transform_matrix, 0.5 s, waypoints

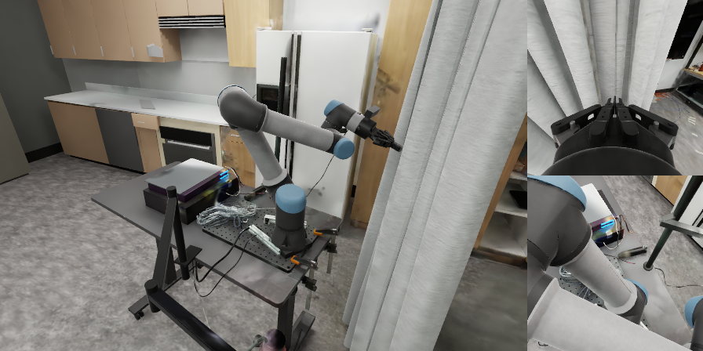R -172 -345 421, -87 -34 -37, -36 93 0, 1. Camera -732 590 785, 76 -48 -44, -54 -84 0
matrix: -0.343 -0.364 -0.866 -0.172 -0.139 0.931 -0.337 -0.345 0.929 0.005 -0.370 0.421; gripper: 0.001

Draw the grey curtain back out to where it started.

matrix: -0.343 -0.373 -0.862 -0.200 -0.142 0.928 -0.345 -0.352 0.928 0.004 -0.372 0.423; gripper: 0.000
